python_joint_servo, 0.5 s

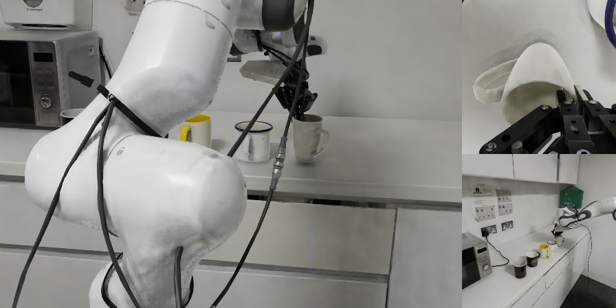R joints -19 38 13 -77 -18 127 43, 773 -154 93, 21 -15 -97, 68 74 3, 7. Camera -537 -186 435, 94 14 -31, 15 -99 0
arm.servo_j([-0.329, 0.664, 0.221, -1.347, -0.312, 2.218, 0.748])
arm.gripper.move(0.007)

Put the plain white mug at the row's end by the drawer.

arm.servo_j([-0.313, 0.684, 0.207, -1.335, -0.325, 2.242, 0.768])
arm.gripper.move(0.029)
